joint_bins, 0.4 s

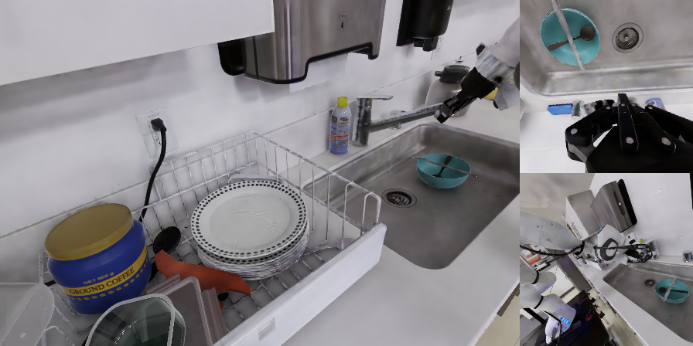R joints -73 32 46 -118 -37 167 3, 637 -282 149, 49 -5 -87, 12 99 2, 1. Camera 294 617 519, 70 -47 -54, -60 -80 -9

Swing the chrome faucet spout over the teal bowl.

132 158 134 175 133 94 82 3
